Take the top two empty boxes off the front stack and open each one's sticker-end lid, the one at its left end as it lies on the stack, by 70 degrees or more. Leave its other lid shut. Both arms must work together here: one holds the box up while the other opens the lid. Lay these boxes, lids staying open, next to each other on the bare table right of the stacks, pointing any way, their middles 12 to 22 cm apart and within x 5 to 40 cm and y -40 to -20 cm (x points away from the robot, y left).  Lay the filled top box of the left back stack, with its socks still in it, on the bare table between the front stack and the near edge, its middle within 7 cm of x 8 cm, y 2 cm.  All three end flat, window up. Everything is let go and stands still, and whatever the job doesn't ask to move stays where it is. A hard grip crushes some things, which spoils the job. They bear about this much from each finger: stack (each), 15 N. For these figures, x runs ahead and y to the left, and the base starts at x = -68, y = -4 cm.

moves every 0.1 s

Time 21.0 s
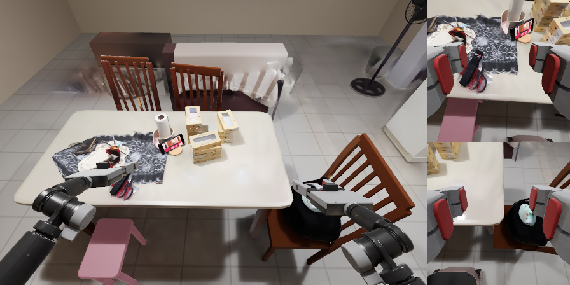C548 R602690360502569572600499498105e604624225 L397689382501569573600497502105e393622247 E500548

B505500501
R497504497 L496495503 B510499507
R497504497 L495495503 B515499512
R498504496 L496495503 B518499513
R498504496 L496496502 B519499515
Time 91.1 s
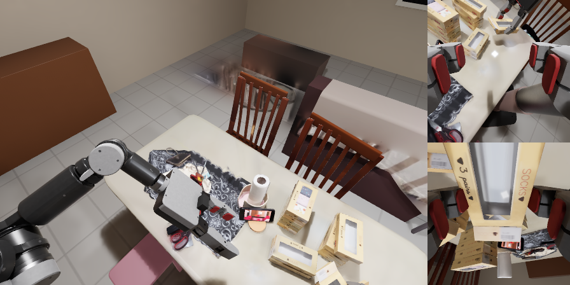C548 R619730268482592535407496463089e597612195 L516663303572566476495471405106e406605281 E500548

R547504449494510491500e491485482
R516500480497504497500e496494493
R502500496
hold
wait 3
R498503500e500500500
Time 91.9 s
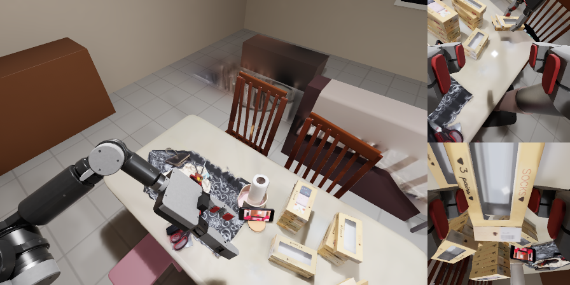C548 R628730259489594533405500469089e595609191 L516663303572566476495471405106e406605281 E500548

R494513500501499501500e501501501
R490524498e504503503
R487533492501499501500e504503504
R487537487e505504505
R491536483e506504505
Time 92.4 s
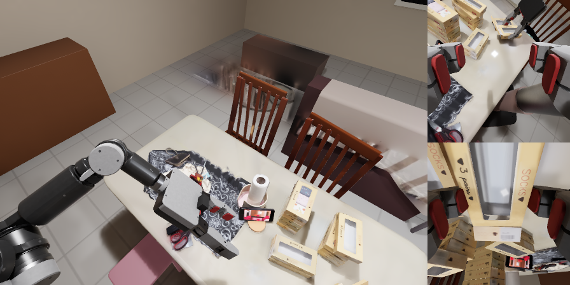C548 R621746255487593535405499469089e596611193 L516663303572566476495471405106e406605281 E500548

R493533480499501499500e506504505
R496526481498501499500e504503504
R497515487e503502503
R499506494e501500501
hold
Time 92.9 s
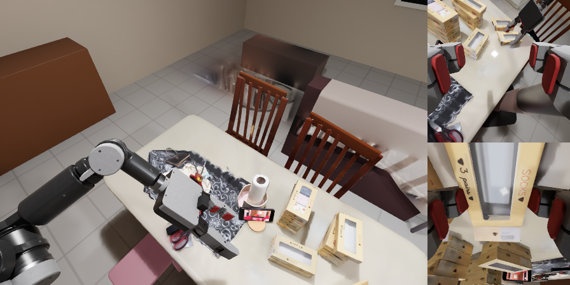C548 R619755249488593534405499469089e598612194 L516663303572566476495471405106e406605281 E500548

hold
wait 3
R500501501
R500502500
R500503500
R500503501
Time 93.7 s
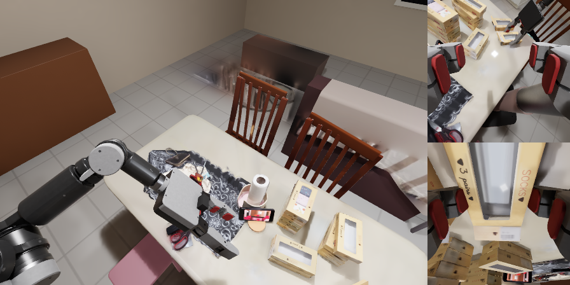C548 R620756249488593534405499469089e598612195 L516663303572566476495471405106e406605281 E500548

R500502501
R500502500
R500500500
R500500500
hold
R500499500
R500498500
hold
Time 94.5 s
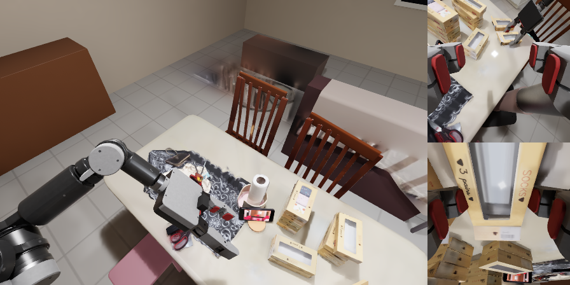C548 R620756249488593534405499469089e599613195 L516663303572566476495471405106e406605281 E500548

hold
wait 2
R500500500500500500523
R500500500500500500523
R500500500500500500506
hold
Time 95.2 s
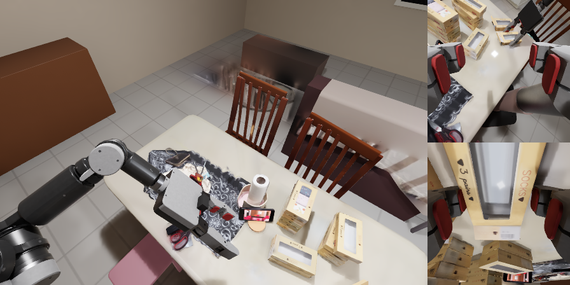C548 R620756249488593534405499469106e599612195 L516663303572566476495471405106e406605281 E500548

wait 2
R500492500
R500485500
R500480501
R500478500
R500478512
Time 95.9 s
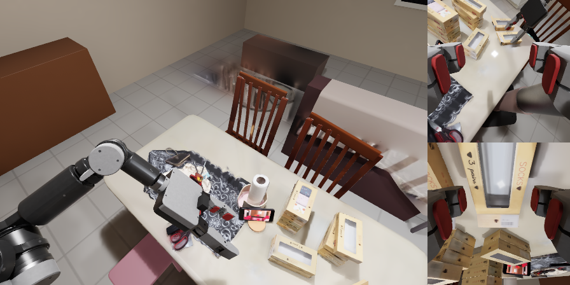C548 R620747249489593534405499469106e594610192 L516663303572566476495471405106e406605281 E500548

R499477525
R499479526
R500481524
R499490513
R500498504
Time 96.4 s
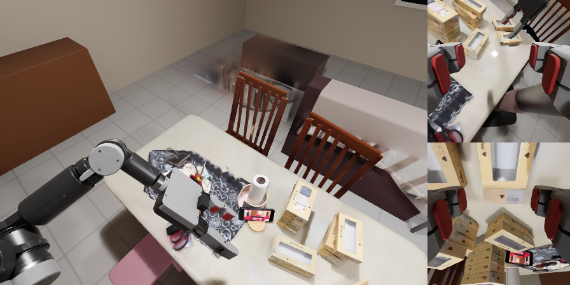C548 R620738260489593534405500469106e589611194 L516663303572566476495471405106e406605281 E500548

hold
hold
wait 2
R494496515502493500500e504503504
R481484551506476498500e513512513
R470469582509458493500e523519524
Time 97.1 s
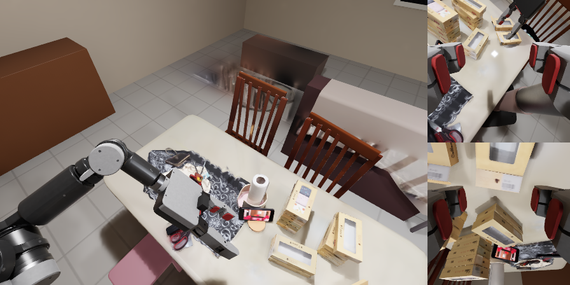C548 R613734272482592535416504446106e592614198 L516663303572566476495471405106e406605281 E500548

R470455593512449488500e529522533
R477447587513450485500e529520537
R488452565511460485500e525514534
R495467540507476489500e516508522
R498487517503491496500e506503509
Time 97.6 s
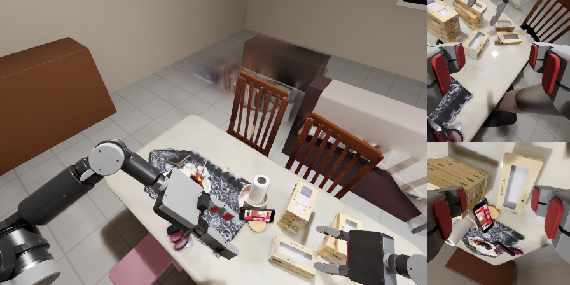C548 R604712307478590537473530409106e604622213 L516663303572566476495471405106e406605281 E500548

R500498503
hold
hold
hold
R500500507502496498500e502501503
R498500525505485493500e510504515
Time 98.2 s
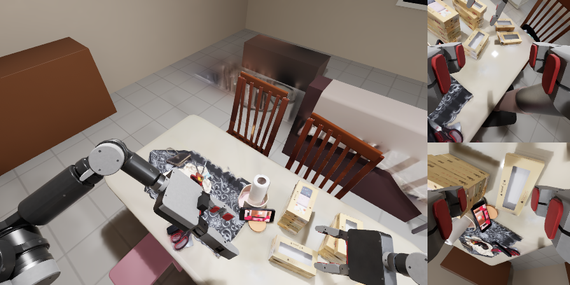C548 R604713309478590536481532407106e606622216 L516663303572566476495471405106e406605281 E500548

R497499545507472486500e521506531
R501495560510463479500e529504543
R507492566511458474500e532500547
R513489565510457470500e532495550
R519486560509461470500e528491545
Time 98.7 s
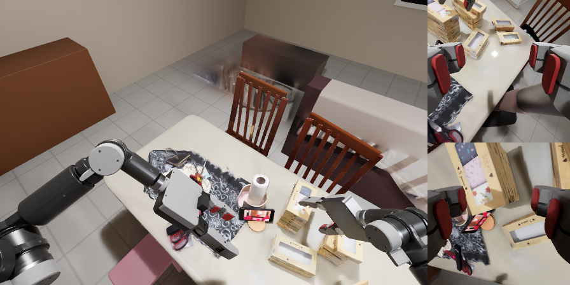C548 R607709341492591541562537430106e620622237 L516663303572566476495471405106e406605281 E500548

R521486548507469475500e522489536
R515490528504482485500e514492522
R507496510501494494500e505497508
R502499502
hold
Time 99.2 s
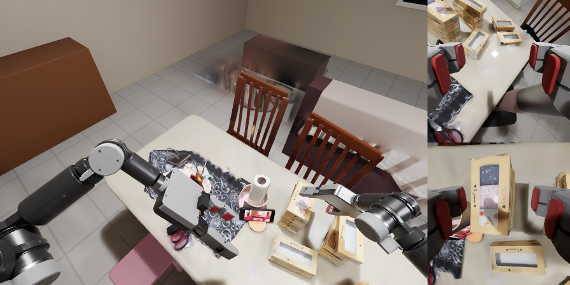C548 R612705352499589545582527449106e625620246 L516663303572566476495471405106e406605281 E500548

hold
hold
R498504501e498501501
R492514505e491502506
R486523507499501499500e484503511
R482525508498501498500e481503515
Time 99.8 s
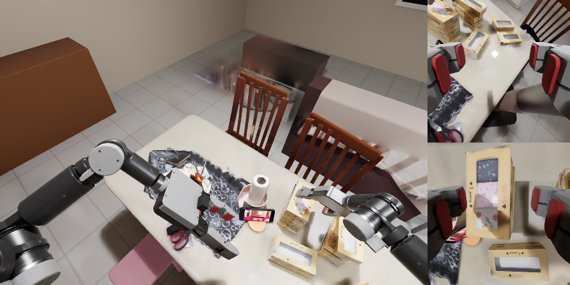C548 R609713353502590544582524448106e622620249 L516663303572566476495471405106e406605281 E500548

R480521509499499498500e482502515
R486514505e488501509
R493505502e495500504
R498500501
hold
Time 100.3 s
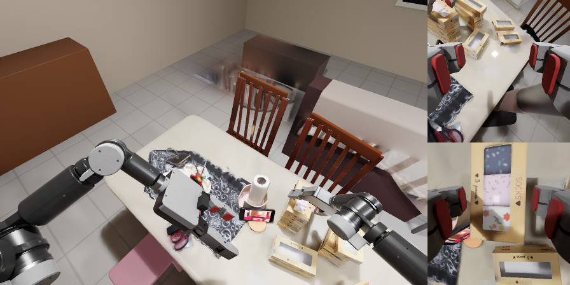C548 R604717356502590543583522449106e617621252 L516663303572566476495471405106e406605281 E500548

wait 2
R500482500
R500465500
R500478500
R499494501
hold
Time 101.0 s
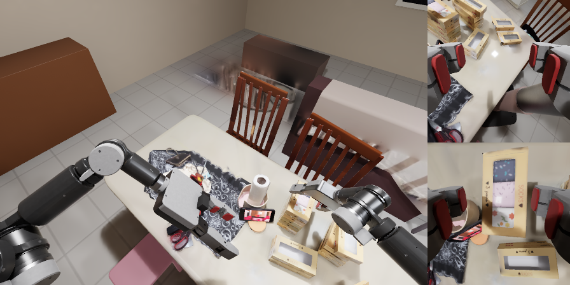C548 R603708356502590544582523448106e618620252 L516663303572566476495471405106e406605281 E500548

hold
R509499493500500501500e508499493
R525494483501500503500e522498477
R528490483502500502500e524497475
R516495490e512498487
R504500497
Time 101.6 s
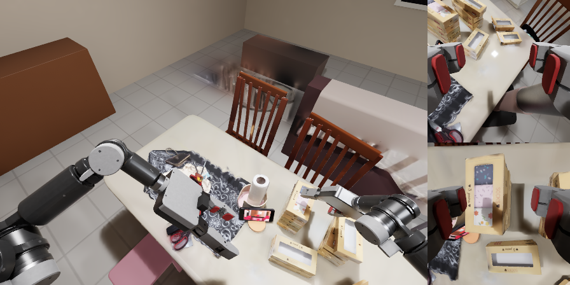C548 R613706350501589545582525449106e625620245 L516663303572566476495471405106e406605281 E500548

hold
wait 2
R497504502e498500504
R490513507499501500500e490502510
R481522511498501499500e481503517
R475523513498499498500e478502519
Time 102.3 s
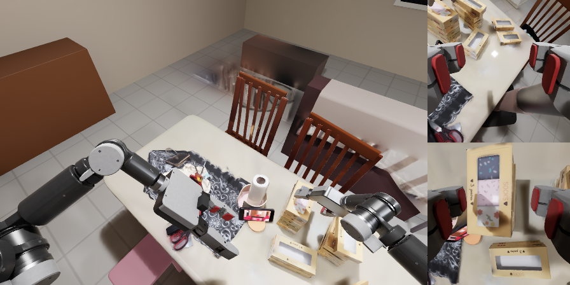C548 R607713353502590543582523448106e621620249 L516663303572566476495471405106e406605281 E500548

R474519513e479501518
R483512508500499499500e486500511
R493505502e495500504
hold
hold
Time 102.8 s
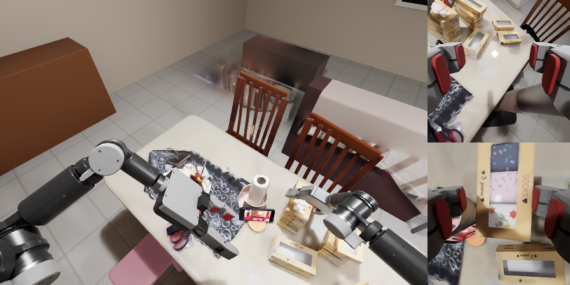C548 R601717356502590543583522449106e615621254 L516663303572566476495471405106e406605281 E500548

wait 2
R499502501498501498500
R499503502497501496500
R498502504498500496500
R498502503498500497500
R499501502498500497500
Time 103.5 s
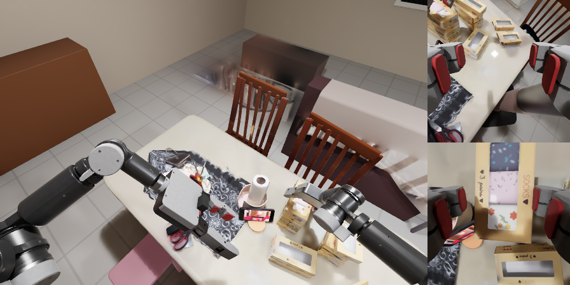C548 R600718358508591540584515448106e611620259 L516663303572566476495471405106e406605281 E500548

R499501503499500497500
R499502502499500498500
R499501502498500498500
R499500502
R498501502499500498500
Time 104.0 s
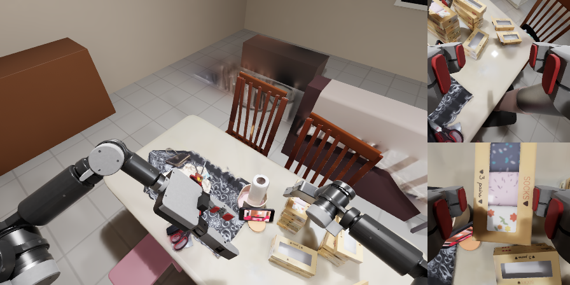C548 R600719358512592537584510447106e608618263 L516663303572566476495471405106e406605281 E500548

R499502500498500497500
R499501501498500497500
R499502501498500497500
R499501501499500497500
R499501501499500497500
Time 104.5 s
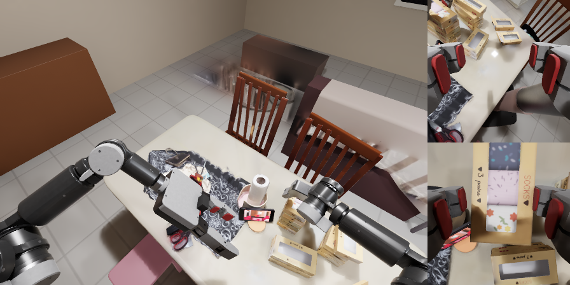C548 R600721358517592534585504447106e604616267 L516663303572566476495471405106e406605281 E500548

R499502501498500497500
R499501502
hold
hold
hold
hold
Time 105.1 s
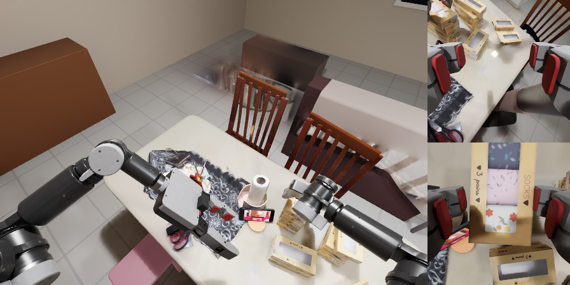C548 R600721358520593532585501447106e602615270 L516663303572566476495471405106e406605281 E500548

R499500500499500500495
R499500500499500500495
R500499500500500500493
R500500500500500500491
R500501500500500500509
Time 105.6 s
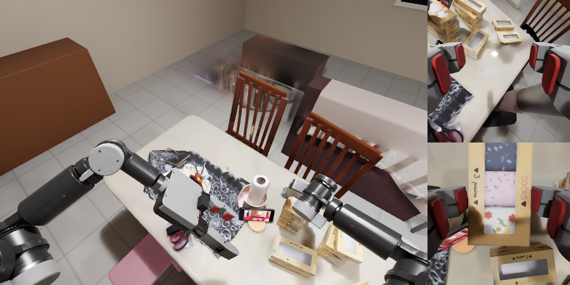C548 R600721359520593532585501447092e602615270 L516663303572566476495471405106e406605281 E500548

hold
R500500500500500500509
hold
R500500500500500500506
hold
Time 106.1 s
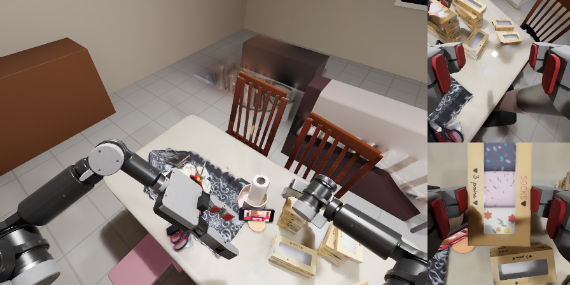C548 R600721359520593532585501447091e602615270 L516663303572566476495471405106e406605281 E500548

hold
R499499500500500500505
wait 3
R500492500
R500485500
R497480492
R493477484
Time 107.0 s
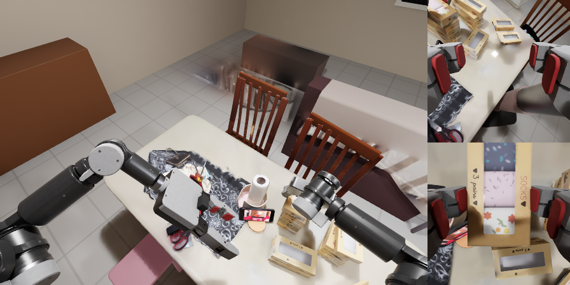C548 R598714356519593532584501447090e602616268 L516663303572566476495471405106e406605281 E500548

R487475478
R487475472
R488477471
R487476474
R489479476
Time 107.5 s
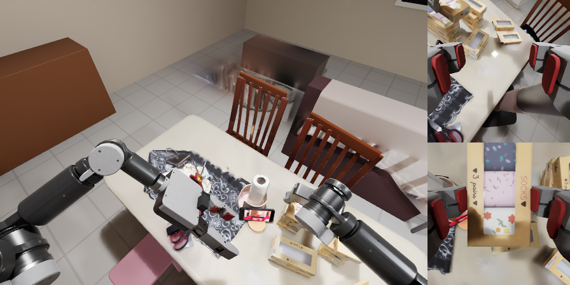C548 R593701342520593532584500446090e601621258 L516663303572566476495471405106e406605281 E500548

R490483480
R494491489
R498498498
hold
hold
R500502498500497499500e502501497
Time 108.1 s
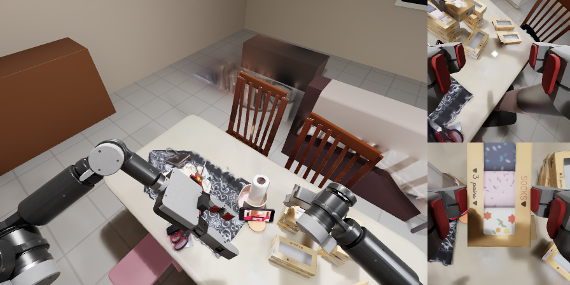C548 R591698338520593532585500447090e601622255 L516663303572566476495471405106e406605281 E500548

R498508494500489497500e509504489
R494515488500479496500e519506478
R487521478500471495500e526507468
R478524465499465495500e532505461
R467526449498460496500e535501457
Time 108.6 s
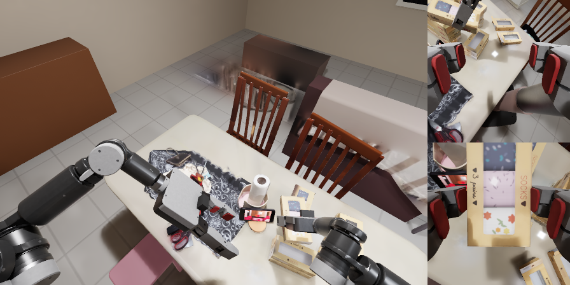C548 R582707326508591540600493496090e612625241 L516663303572566476495471405106e406605281 E500548

R459524436497457498500e537496456
R451520423496457500500e535491458
R452512420497462503500e532488463
R458506421496468504500e528486468
R467501436497477504500e519488478
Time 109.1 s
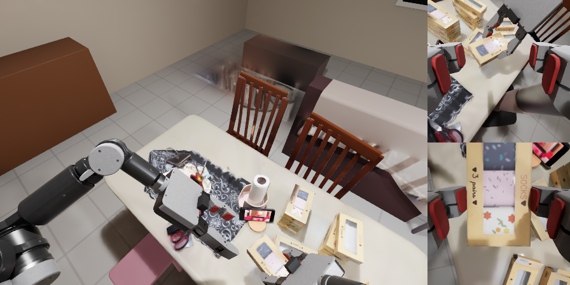C548 R557714288479593530578497563090e628620222 L516663303572566476495471405106e406605281 E500548

R480499461498487503500e512492487
R494499485499495501500e505497496
R500499498
hold
hold
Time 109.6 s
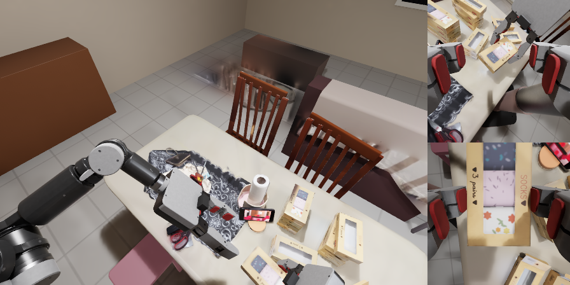C548 R554714281474593527572500569090e631619219 L516663303572566476495471405106e406605281 E500548

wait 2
R500503502e500500501
R500510505501500500500e499500500
R501518510503500499500e498500499
R503526511504500499500e497501499
R506534509504500499500e498500498
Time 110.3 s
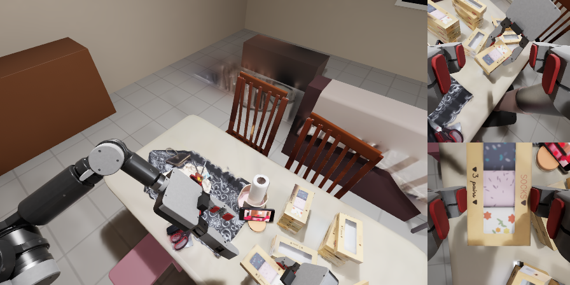C548 R554723285474591532572496569090e630619219 L516663303572566476495471405106e406605281 E500548

R509540505e496501498
R512544500e495501498
R517546492e496501498
R517543487498500500500e496501498
R516539482496499500500e495501498
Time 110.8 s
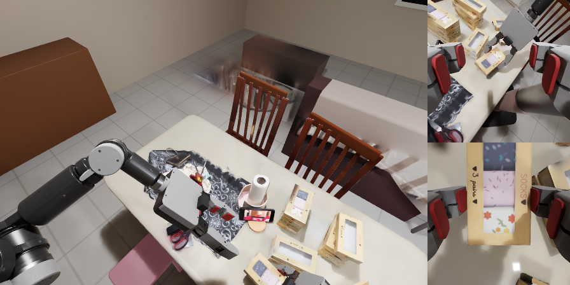C548 R561746282475592531572496570090e628619218 L516663303572566476495471405106e406605281 E500548

R517533480496500500500e496501498
R513525482497501500500e498500499
R509515488e498500500
R504505495e499500499
R502501499
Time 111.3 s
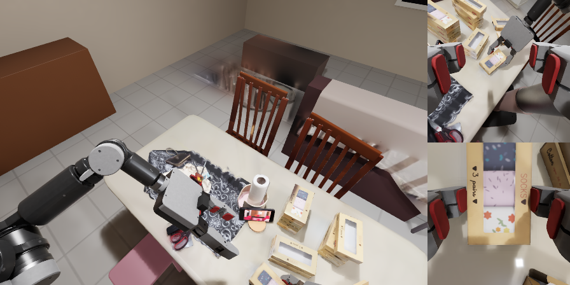C548 R567755276475593527572499569090e627620217 L516663303572566476495471405106e406605281 E500548

hold
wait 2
R500501500
R500502500499500500500
R500502500
R500502501
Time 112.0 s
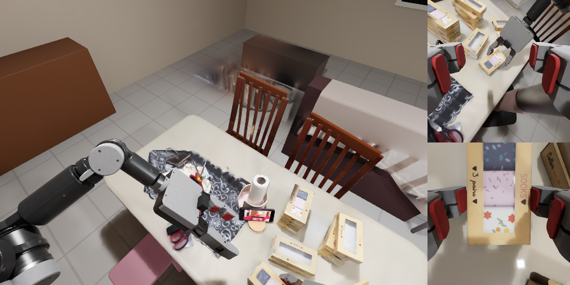C548 R565755276474593527573500569090e627620218 L516663303572566476495471405106e406605281 E500548

R500502500
R500502500
R500503500
R500503500
R500502500
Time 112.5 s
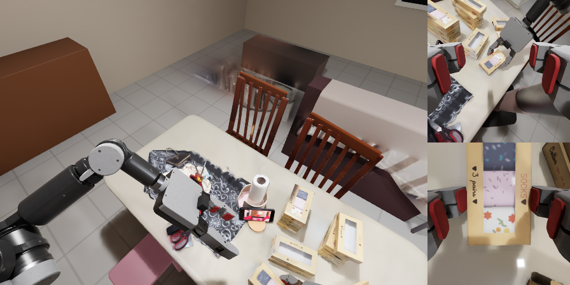C548 R566757276474593527573500569090e626620218 L516663303572566476495471405106e406605281 E500548

R500500500
hold
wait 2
R500500500500500500520
R500500500500500500520
R500500500500500500505
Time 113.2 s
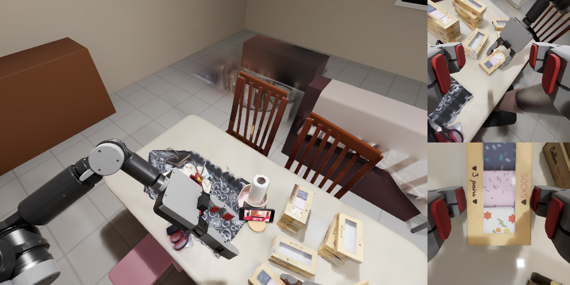C548 R566757276474593527572500569106e626620218 L516663303572566476495471405106e406605281 E500548

hold
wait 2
R500489500
R500479500
R497479501
R499482500
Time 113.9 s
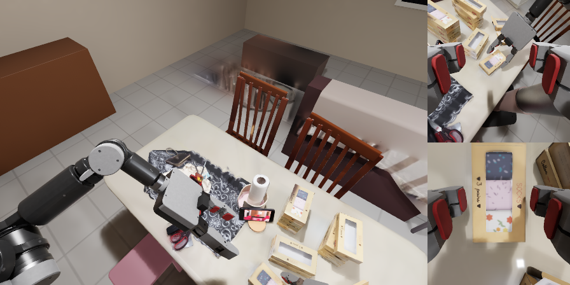C548 R565749277474593528573500569106e631618218 L516663303572566476495471405106e406605281 E500548

R499483500
R499485499
R500481500
R500477500
R499486500e502497493
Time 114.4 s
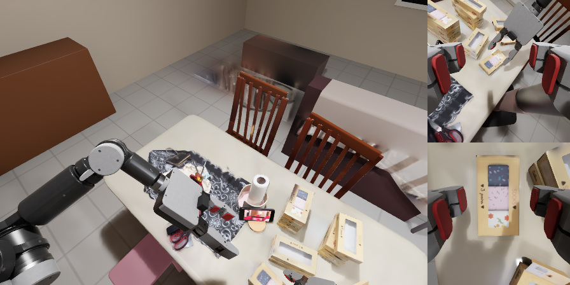C548 R565739277474593528572500569106e636616218 L516663303572566476495471405106e406605281 E500548

R499496500e497500493
hold
hold
hold
hold
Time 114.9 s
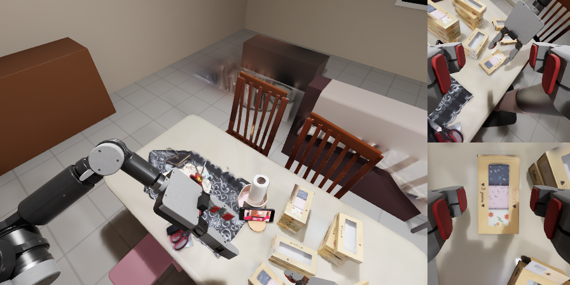C548 R566739276474593527572500569106e636615217 L516663303572566476495471405106e406605281 E500548

hold
hold
hold
hold
hold
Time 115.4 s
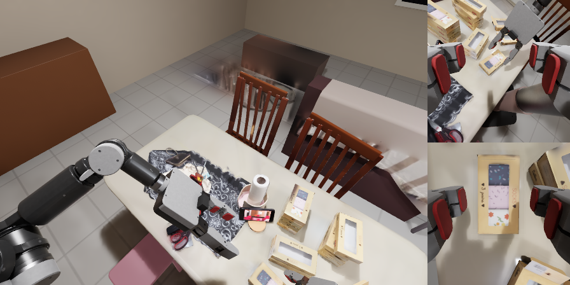C548 R565739276474593527572500569106e636615217 L516663303572566476495471405106e406605281 E500548

hold
hold
hold
hold
hold
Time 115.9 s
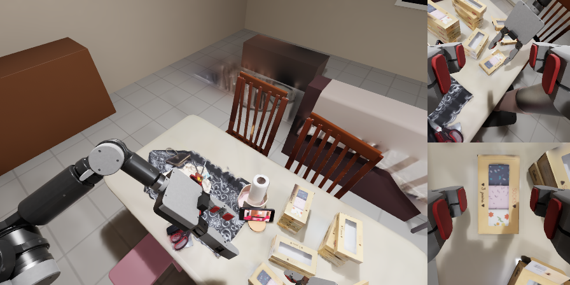C548 R565739276474593527572500569106e636615217 L516663303572566476495471405106e406605281 E500548

done
